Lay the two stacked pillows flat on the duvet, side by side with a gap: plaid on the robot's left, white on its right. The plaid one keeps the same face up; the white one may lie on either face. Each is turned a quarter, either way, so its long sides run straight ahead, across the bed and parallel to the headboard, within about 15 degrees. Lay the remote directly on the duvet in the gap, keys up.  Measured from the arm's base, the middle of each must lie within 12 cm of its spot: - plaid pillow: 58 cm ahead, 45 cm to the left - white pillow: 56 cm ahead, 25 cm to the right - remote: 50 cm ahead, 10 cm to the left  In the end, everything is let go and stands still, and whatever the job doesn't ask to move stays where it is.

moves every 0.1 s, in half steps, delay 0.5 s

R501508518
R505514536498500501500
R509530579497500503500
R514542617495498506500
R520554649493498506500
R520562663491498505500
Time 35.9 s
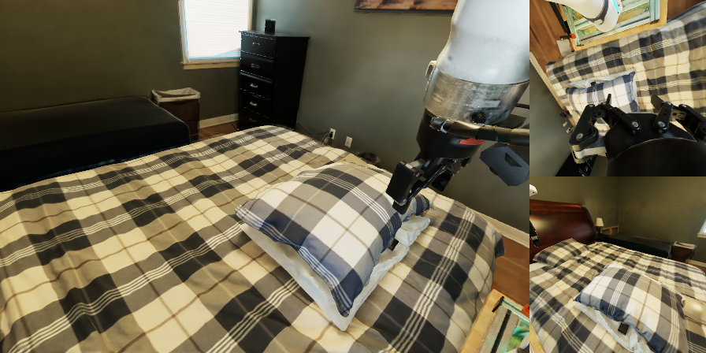C531 R567559335516597519413523456088e658489260

R520566670491498505500
R516568673491496505500
R514566673491496505500
R513562674491496505500
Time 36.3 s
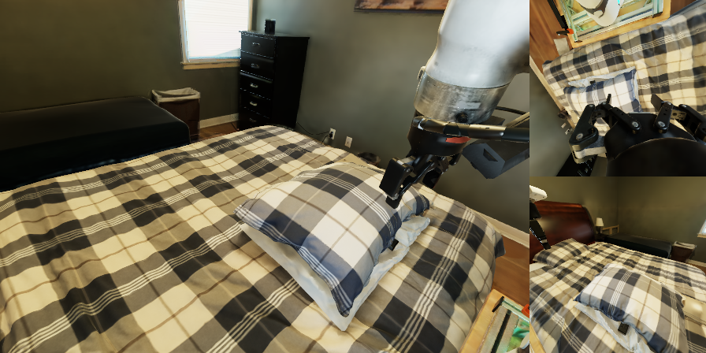C531 R568563345514597518412521457088e656487263

R509560677492496502500
R510560681492496502500
R509560683493496504500
R510562687491496505500
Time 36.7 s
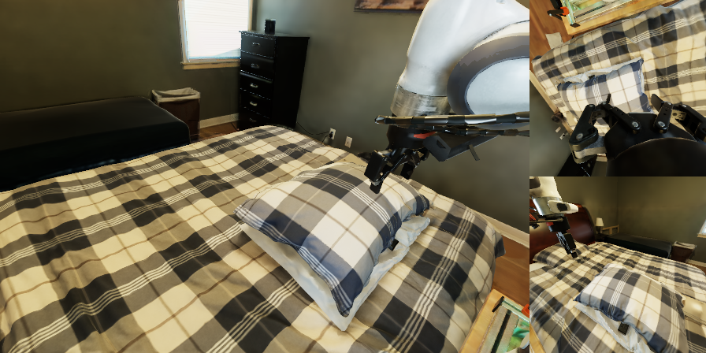C531 R572573368510599513411515456088e646481274

R511562689491496505500
R511564689491496505500
R506566688492496507500
R504566687492496509500
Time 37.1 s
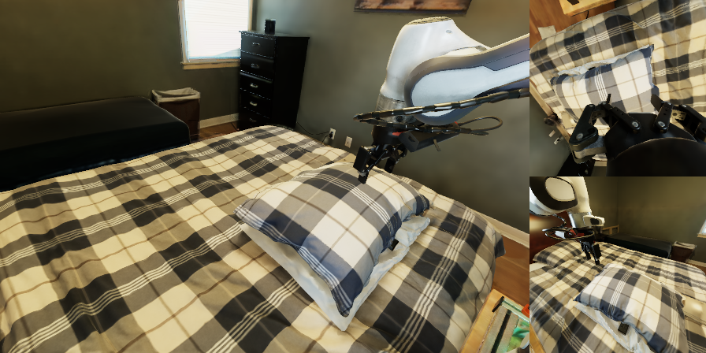C531 R576582391507599510411511455088e636477292

R502564679492496509500
R501558671492498509500
R498546640494498508500
R495534610493498506500
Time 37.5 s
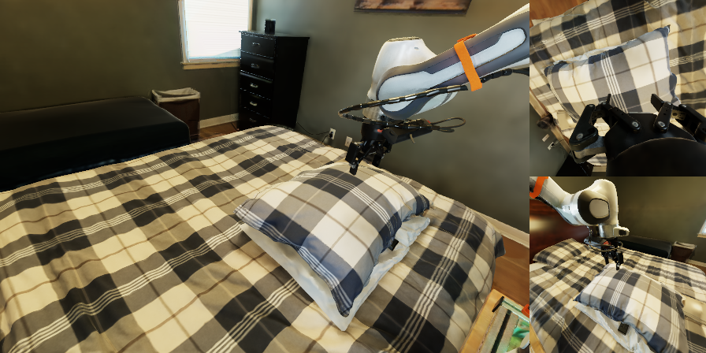C531 R580591416505600506411507454088e627479314

R494516569493498504500
R491502538495498504500
R491492519495498504500
R495488510495498504500
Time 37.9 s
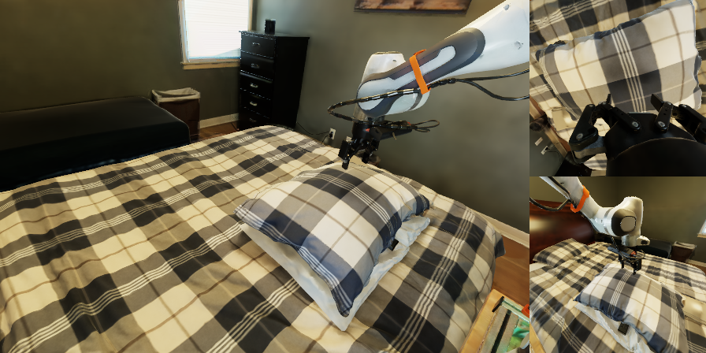C531 R582601439502600503411503454088e621486334

R495488506
R497490505
R497494505
R499498504
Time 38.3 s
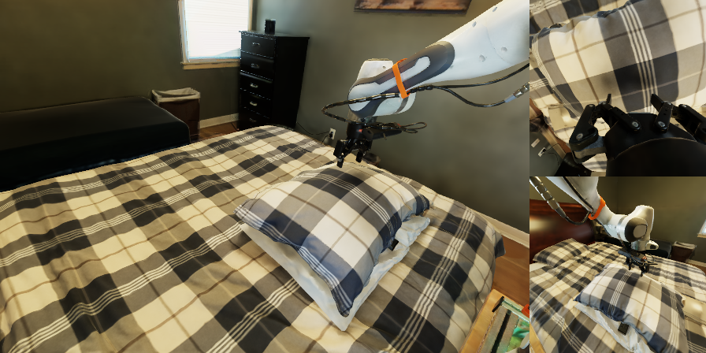C531 R582606449501600502411502454088e619493344

hold
hold
hold
hold
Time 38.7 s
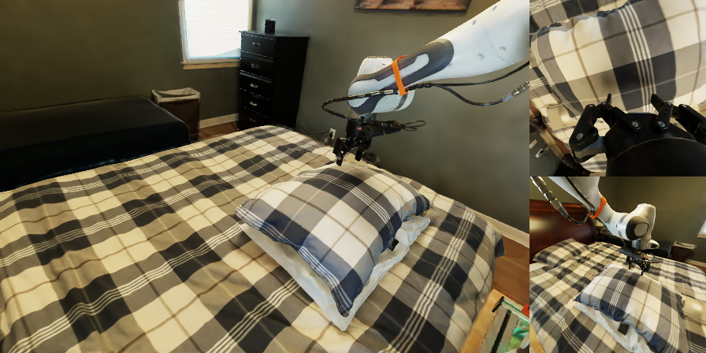C531 R581604450500600500412500453088e619493345

hold
hold
R502514499500500500493
R504530499500498500493
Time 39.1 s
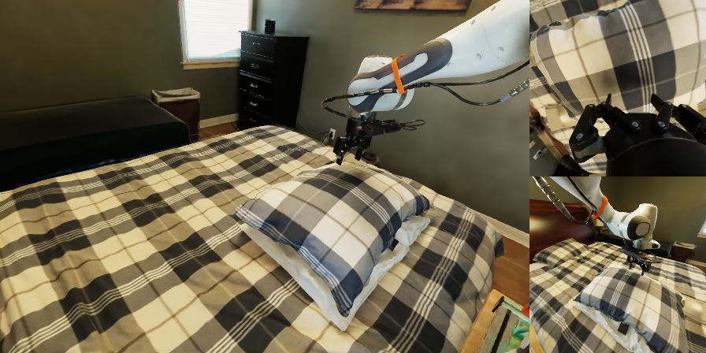C531 R581604450500600500412500453088e619494345

R506550500500498500495
R507566502
R504572505
R502574506
R499566504507498502500
R499558502507498502500
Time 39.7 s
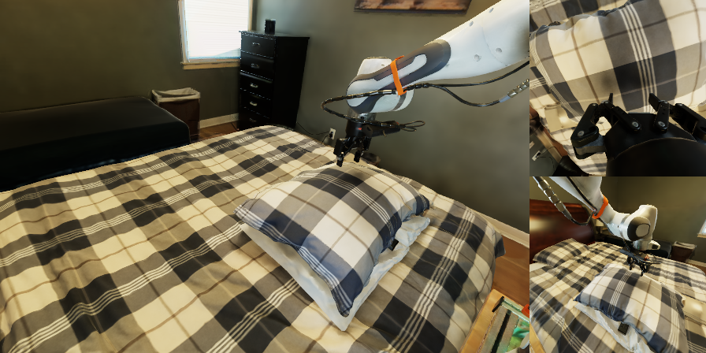C531 R582606450500600499412499452081e619494346

R500548500507500502500
R500542500507500502500
R500528500507500502500
R500518500506500500500
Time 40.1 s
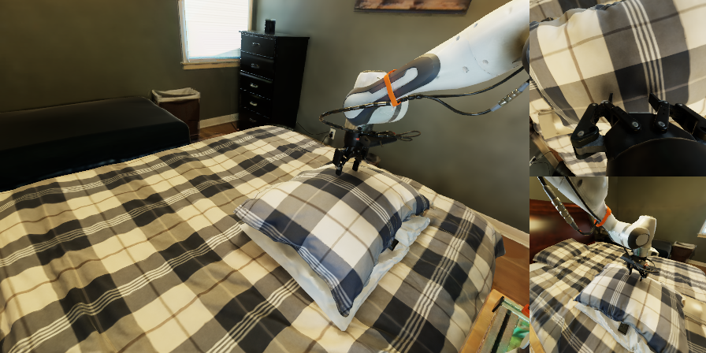C531 R583616450501600497412499452081e618497350

R500508500506500500500
R500504500506500500500
R501502502507500502500
R501502502507500502500
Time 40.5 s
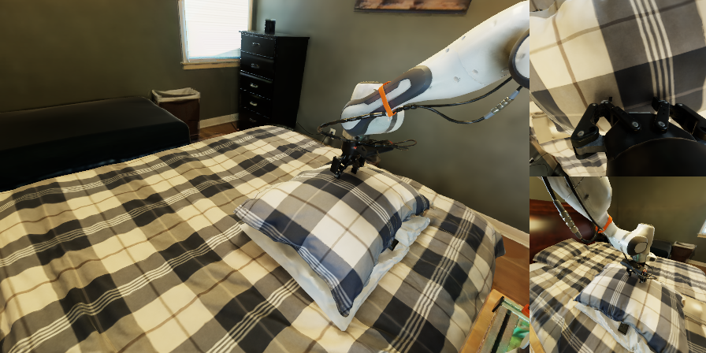C531 R582623450500600497412499452081e617500352

R501502498504500501460
R503502495502500499460
R503498495502500499460
R502498493500500500460
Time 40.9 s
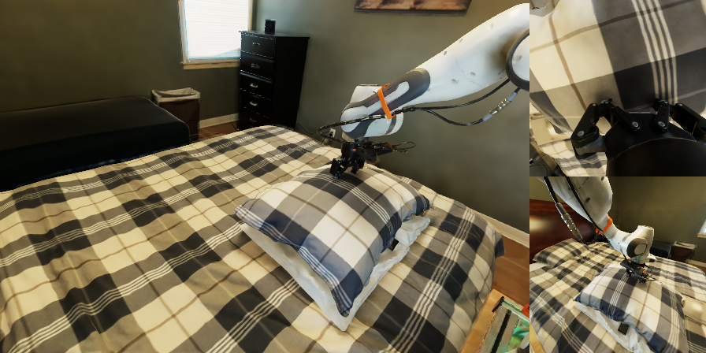C531 R582624450500600497412499452081e617501353

R504500493500500500460
R502500493499500498460
R502500493499500498460
R502500493
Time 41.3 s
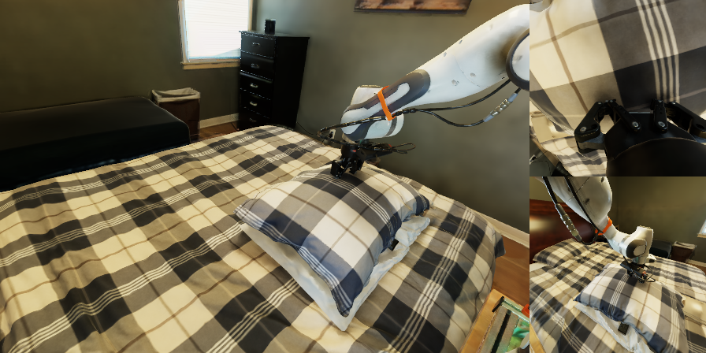C531 R582625451499600500412499452065e617501353

R502500493
R503500495
R503500495
R503500497
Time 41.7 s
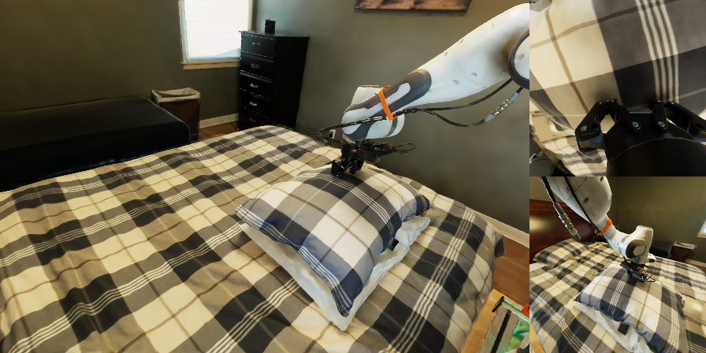C531 R582624451499600500412499452064e617500353

hold
hold
hold
R499480498
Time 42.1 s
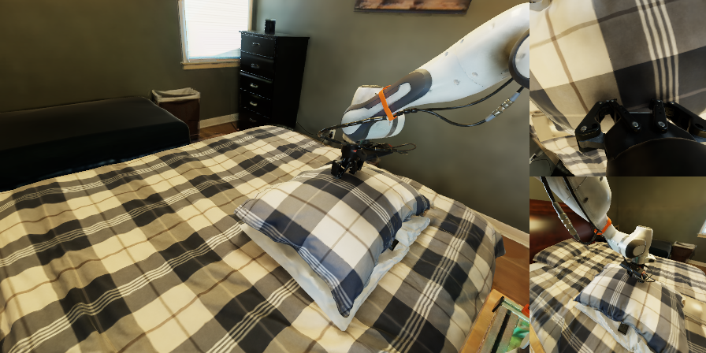C531 R582624451499600500412499452064e617500352

R499458496
R491420492
R482384489
R451372475501492502490
R425376458503482503490
R388408431503470503490
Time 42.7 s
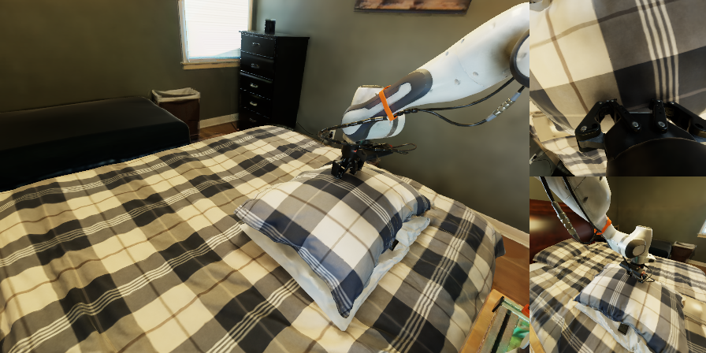C531 R582624450500600500412500452064e617499352

R365440411502462501490
R352462398501456502490
R350470397501454502490
R352470403501454504490
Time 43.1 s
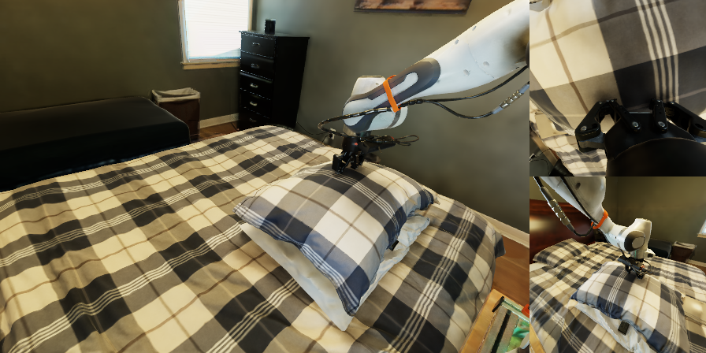C531 R579615447501600499414500449064e617496348

R353466408503454503490
R353464413504452505490
R351464413504452505490
R350466411504452505490
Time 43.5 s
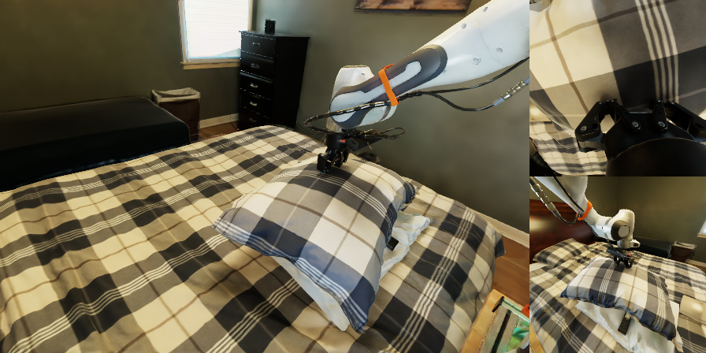C531 R559610432501600499424500435064e614492340

R348470412504452505490
R346474413502452506490
R342480414502454506490
R339484415499454504490
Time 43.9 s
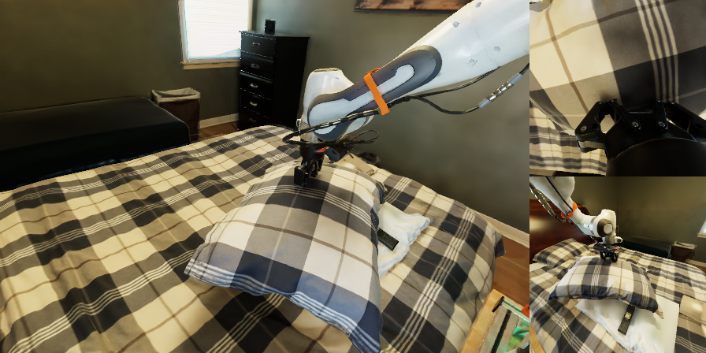C531 R537610414502600498442500419064e609491336

R336488413499454504490
R335492410497454505490
R334494408497454503490
R334496406497454503490
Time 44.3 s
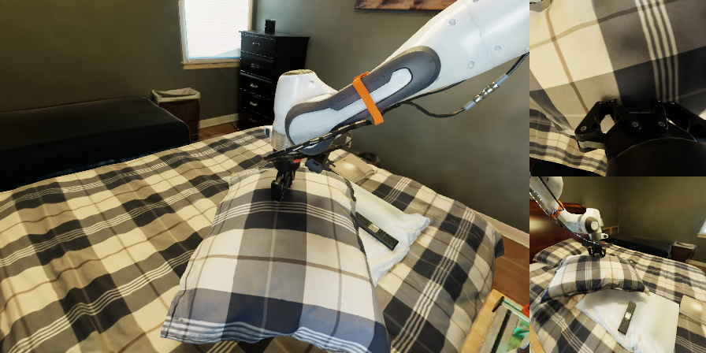C531 R517609395502600500463501407064e604491333

R333496404497454503490
R333498402497454503490
R332500400497454503490
R332502398497454503490
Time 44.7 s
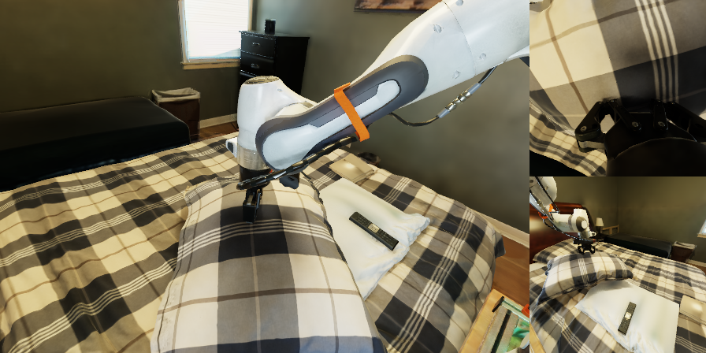C531 R497611376501600501485501401064e596495331

R329502397497454503490
R338526407497456503490
R347550414495460504490
R378594447495474504490
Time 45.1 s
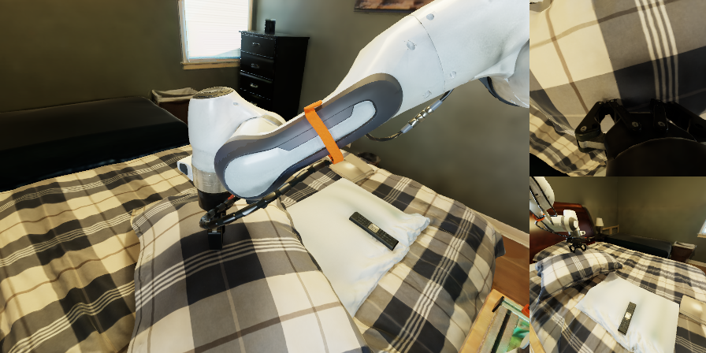C531 R477613357501600501509501400064e585503329

R407628474494486502490
R434628501496494501490
R446612516
R450576521500498506490
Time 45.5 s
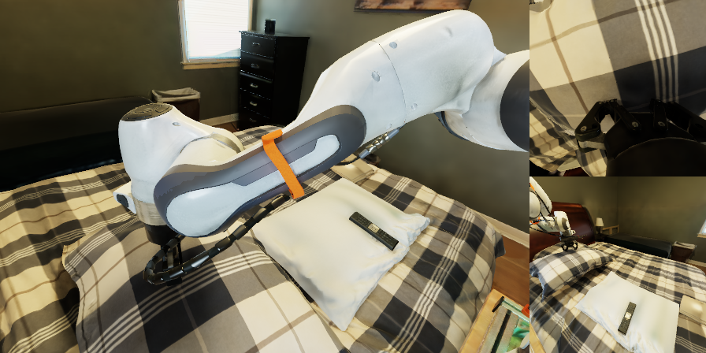C531 R458616337501600502532501405064e572515325

R451548519500498508490
R455516516500498508490
R460504512498498509490
R466506510498498507490
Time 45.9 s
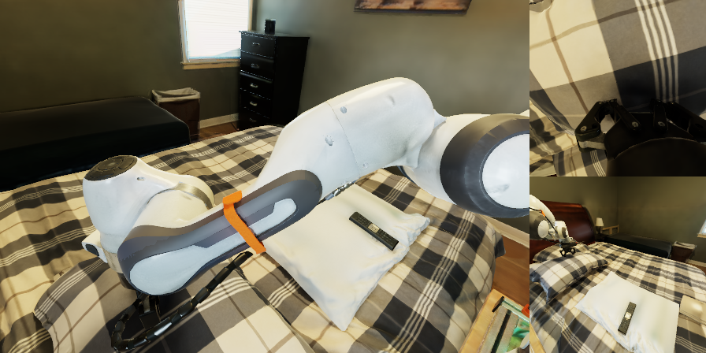C531 R449636329504600500540499408064e562532322

R467506510498498507490
R467506510498498507490
R469506509498498507490
R469506509498498507490
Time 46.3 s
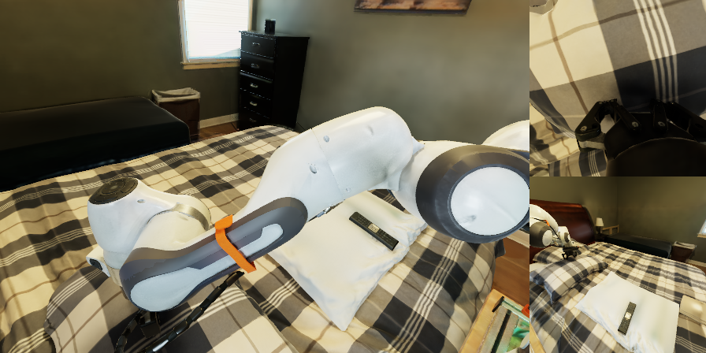C531 R447643330503600500540499408064e560539322

R471504509498498507490
R474504510498498507490
R476504509498498507490
R476504509498498507490
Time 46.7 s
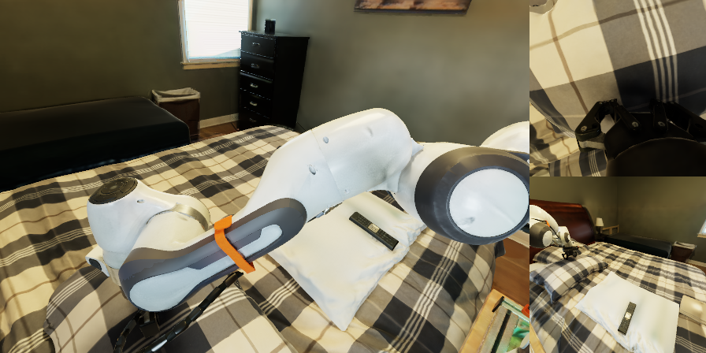C531 R447644330503600500540499408063e560540322

R476504509498498507490
R476504509498498507490
R476504509498498507490
R476504509498498507490
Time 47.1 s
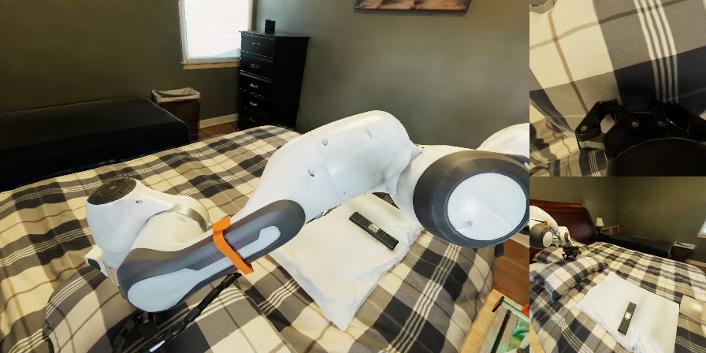C531 R446644330503600500540499408063e559541322

R476504509498498507490
R476504509498498507490
R476504509498498507490
R476504509498498507514
R476504509498498507514
R476504509498498507514
R476502511498500507507
R478496511497502505500
R483496507
R489498503
R494496502
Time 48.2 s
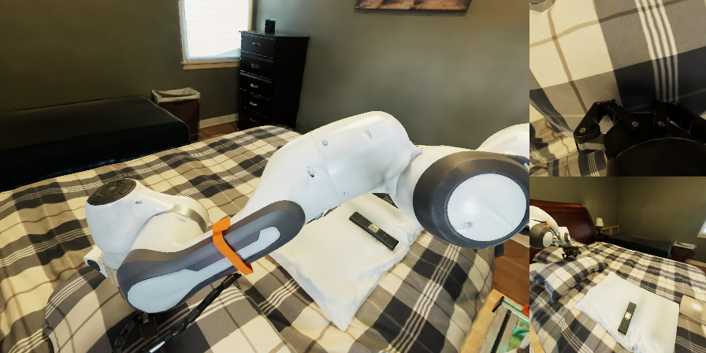C531 R446644330503600501541499409074e559541322

R498496501
R500496500
R502496499
R502474499
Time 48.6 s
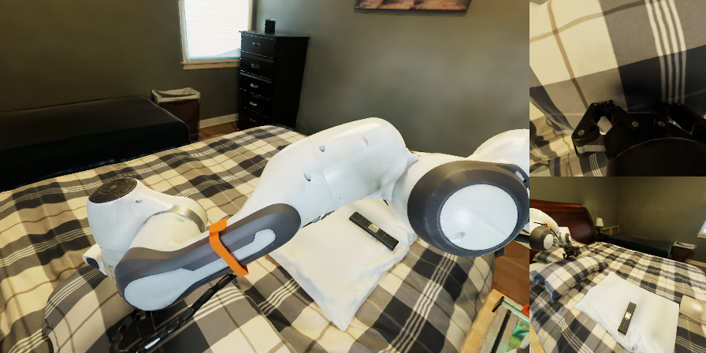C531 R444645331501600499542499409077e559544321

R502452499
R507406502
R513366502
R561368521501510498511
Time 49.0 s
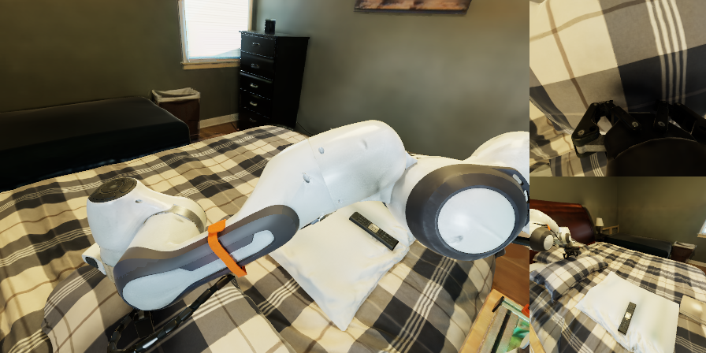C531 R443645332500600499541499409077e558544321

R573396520501510496511
R624426538500518494507
R666464552498526494500
R701486565499532496500
R726496570499536496500
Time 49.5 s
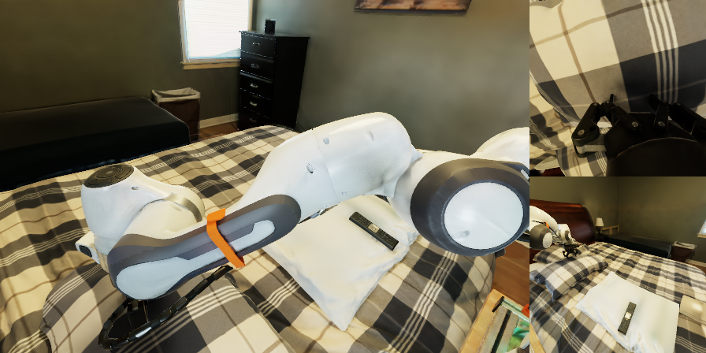C531 R440636333497600500540501409079e559541321

R743500565499536496500
R749500557501538498500
R746498554501538498500
R743496552504538499500
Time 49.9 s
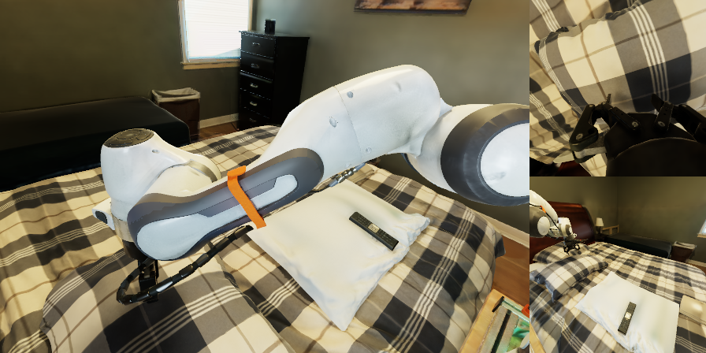C531 R448626341495600500533502406088e566526326

R739494551504538499500
R734494551502538499500
R730494550502538499500
R726496549502536499500
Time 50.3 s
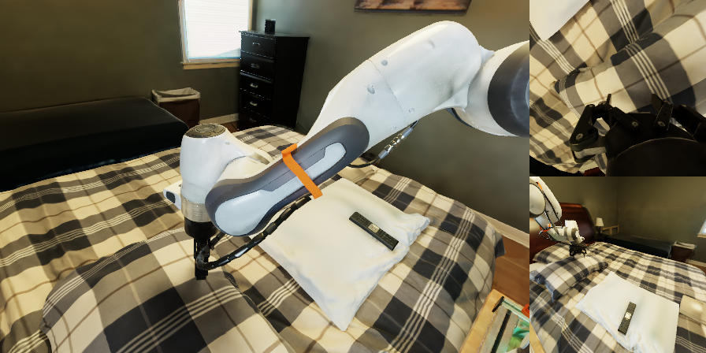C531 R472628357493600500516501401088e581509333

R723498546502534501500
R718498543502534501500
R715500542501532502500
R711500541501532502500
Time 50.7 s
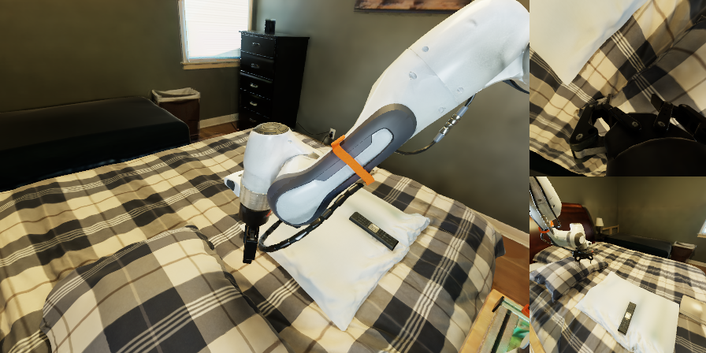C531 R500630371491600502497502400088e594497334

R707500542501532502500
R703502541500532500500
R698502541500530500500
R693502538501530502500
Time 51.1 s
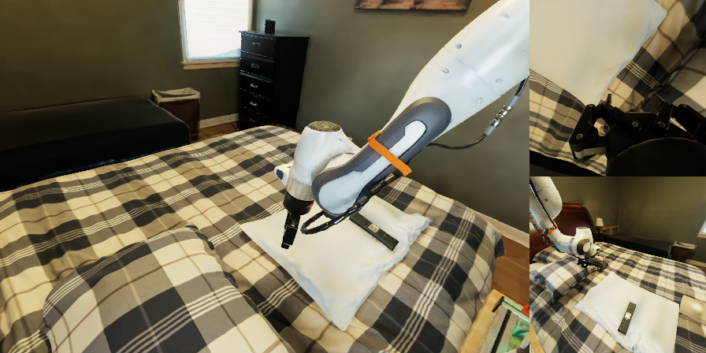C531 R527632386489599505477502403088e606491334

R689504537501530502500
R687506538501530502500
R682506537499530502500
R675514539499530502500
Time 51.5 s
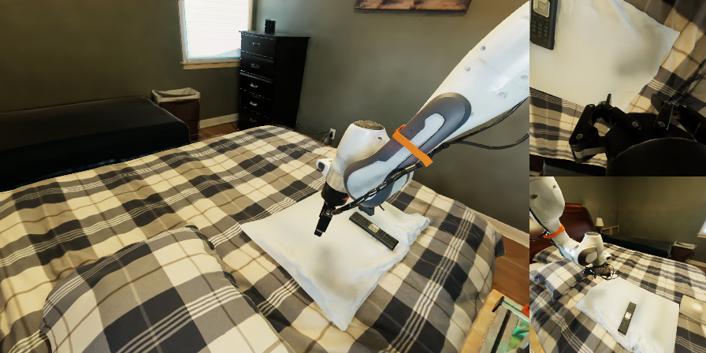C531 R551633398488599507461501408088e614488334

R665526540499532502500
R634552541497520503500
R603578544496510501500
R565584535
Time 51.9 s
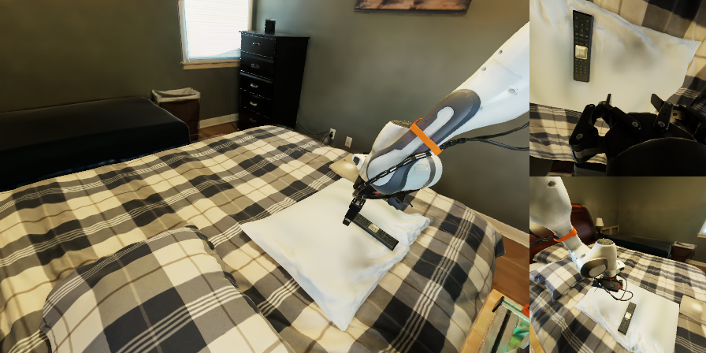C531 R582635414487599511443501418088e624487337

R537580525
R511556507
R498532492
R493512483
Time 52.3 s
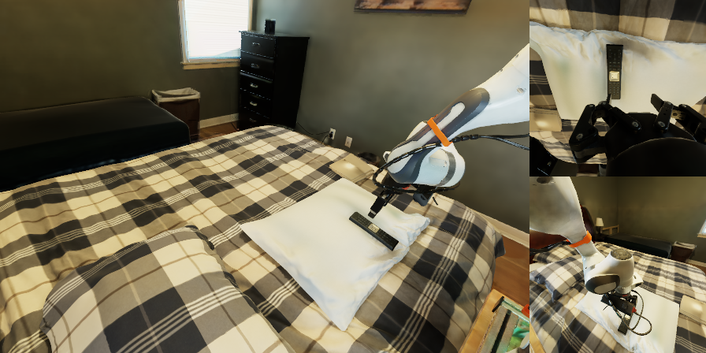C531 R608637425488598514431502428088e632489342

R493500477
R494496475
R496498472
R496498472
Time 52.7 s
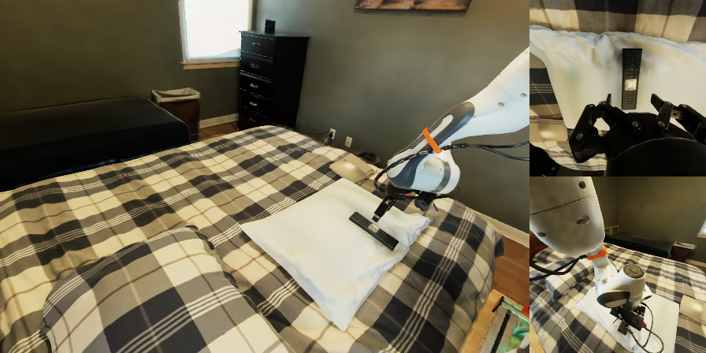C531 R615648431488598513429501429088e635497352

R498498473
R502496479
R504492486
R504490493
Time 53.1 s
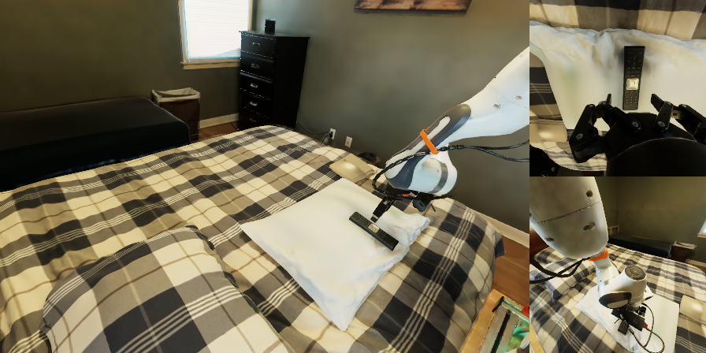C531 R615649433488598513429501429088e635498353

R501490498
R499492498
R498496501
hold
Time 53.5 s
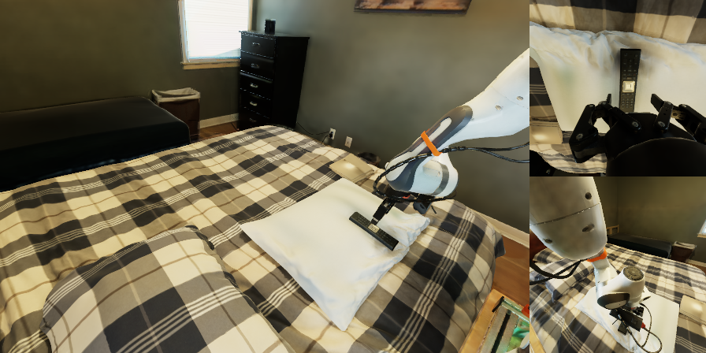C531 R614650430487599512431500428088e636498353

hold
R498504501
R498504501
R498504501
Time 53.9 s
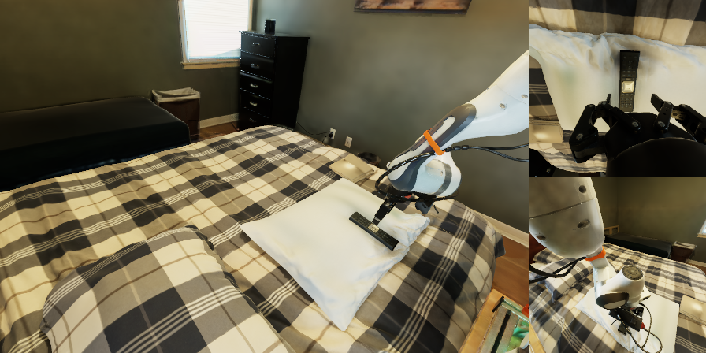C531 R615648429488599512431500428088e636497352

R498504501
R498504501
R498504501
R498504501
R501520502
R501536502
R501554504
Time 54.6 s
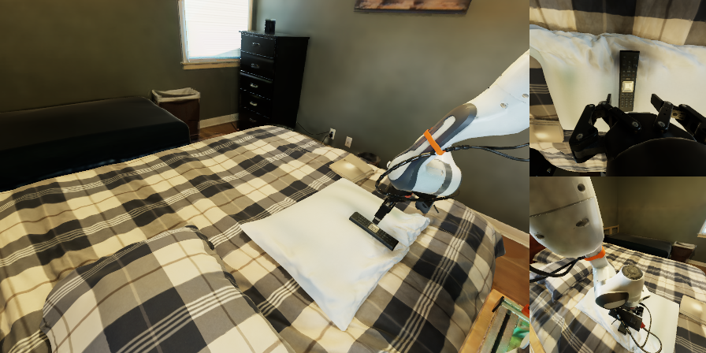C531 R615648429488599512431500428088e636496352

R501564510
R499570517
R499570523
R498564528
R496560528
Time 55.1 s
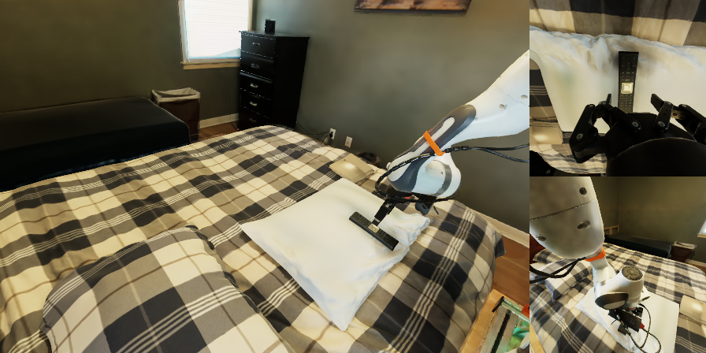C531 R615650428488599511431499428088e636497353

R497544526
R499530525
R501516523
R502510522
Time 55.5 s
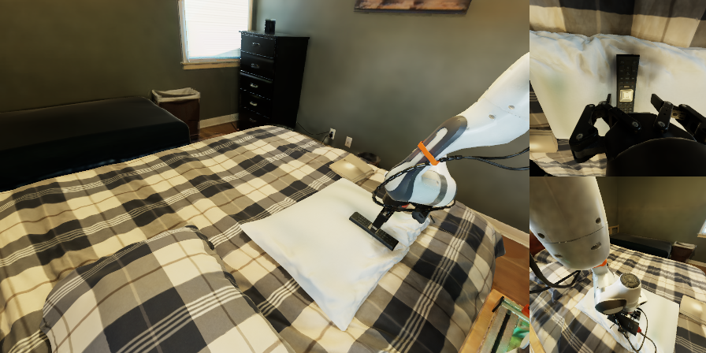C531 R614658427487599510431499428088e637502358

R504508520504498499460
R503508518504498499460
R504508513502500499460
R502508508502500499460
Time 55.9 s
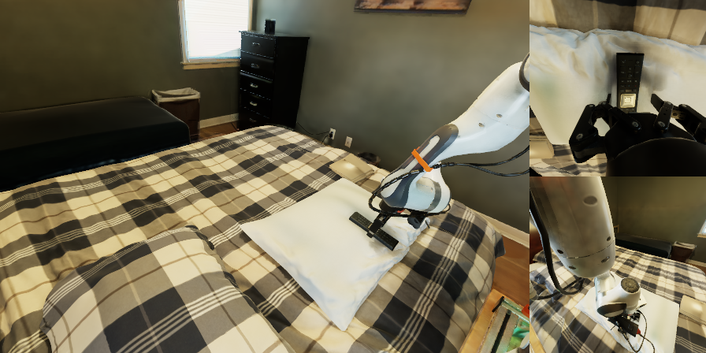C531 R614663428487599510431498428088e637507361

R501506504502500499460
R499502502500498500460
R500500500500498500460
R500500500500500500460
